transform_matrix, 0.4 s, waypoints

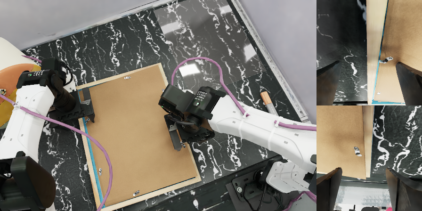R 193 -116 71, -5 9 -100, -5 -100 -8, 69. L 393 198 23, -4 0 -100, -5 -100 0, 85. Camera 142 2 757, 27 -10 -96, -35 -94 0
right matrix: 0.998 -0.046 -0.048 0.193 -0.042 -0.995 0.086 -0.116 -0.052 -0.084 -0.995 0.071; gripper: 0.069
left matrix: 0.998 -0.050 -0.039 0.393 -0.050 -0.999 -0.003 0.198 -0.039 0.005 -0.999 0.023; gripper: 0.085

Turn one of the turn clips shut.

right matrix: 0.998 -0.046 -0.046 0.193 -0.042 -0.995 0.087 -0.116 -0.050 -0.085 -0.995 0.071; gripper: 0.070
left matrix: 0.997 -0.054 -0.047 0.391 -0.054 -0.999 -0.003 0.192 -0.047 0.005 -0.999 0.021; gripper: 0.044
